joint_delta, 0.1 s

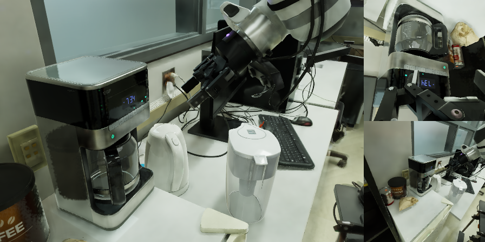R joints -38 -12 34 -139 77 152 -92, 589 -1 444, 65 35 -68, -46 89 1, 88. Camera 407 512 654, 31 -84 -44, -94 -35 0

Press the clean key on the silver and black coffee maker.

done
